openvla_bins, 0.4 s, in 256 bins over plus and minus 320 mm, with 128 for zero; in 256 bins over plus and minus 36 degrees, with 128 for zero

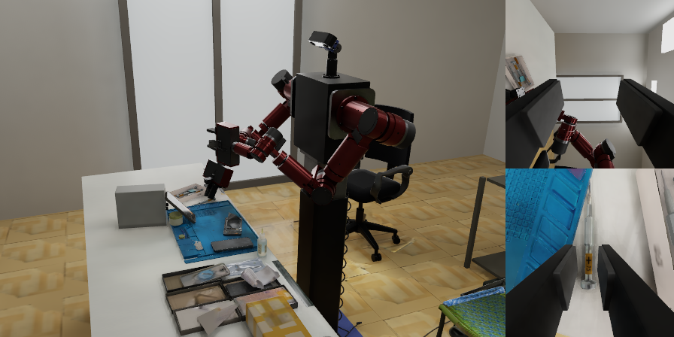R -194 119 2100, -36 93 7, -59 -28 76, 20. L -158 -117 1798, -64 -27 72, 0 -94 -35, 52. Camera 862, 0 -94 -34

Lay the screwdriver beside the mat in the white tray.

128 133 130 128 128 128 47 128 128 128 128 128 128 170
